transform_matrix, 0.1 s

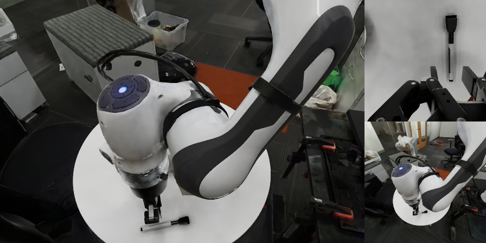R 588 206 81, -2 -1 -100, -34 94 -1, 39. Camera 468 417 610, 17 -67 -72, -97 -23 -2
matrix: -0.942 -0.335 -0.023 0.588 -0.335 0.942 -0.014 0.206 0.026 -0.006 -1.000 0.081; gripper: 0.039

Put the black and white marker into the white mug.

matrix: -0.927 -0.375 -0.007 0.594 -0.375 0.927 -0.003 0.219 0.007 0.000 -1.000 0.071; gripper: 0.040
